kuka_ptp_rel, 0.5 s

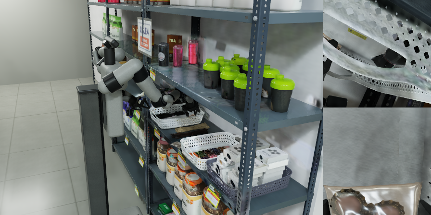R joints -29 -12 -41 -65 -55 39 -63, 563 118 37, 27 23 -93, 96 0 28, 55. L joints -40 89 -119 -141 -118 49 -40, 237 172 116, 78 -3 -63, -30 86 -41, 89. Camera -354 -1634 815, 35 87 -34, 93 -37 0

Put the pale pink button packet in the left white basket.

R: PTP_REL {A1 0.04, A2 -0.33, A3 0.44, A4 0.69, A5 -0.05, A6 -0.50, A7 -0.05}
R: GRIP(69.7)
